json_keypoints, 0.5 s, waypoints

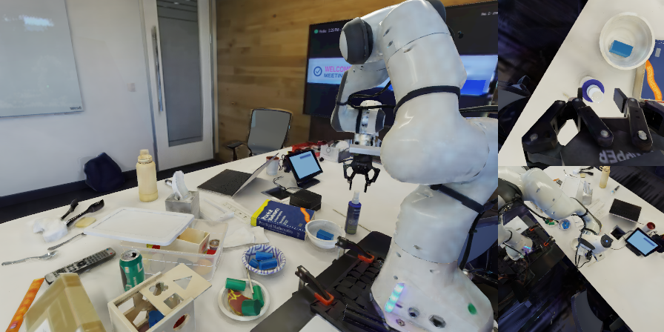R 448 329 206, -22 -12 -97, -46 89 0, 53. Camera -556 -78 647, 65 68 -34, 73 -68 3
{"arm": {"points": [474.7, 342.9, 322.5, 464.9, 296.7, 206.3, 431.3, 361.0, 206.3]}}

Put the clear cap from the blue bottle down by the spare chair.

{"arm": {"points": [480.0, 345.3, 298.1, 471.6, 299.0, 181.9, 437.8, 362.9, 181.4]}}
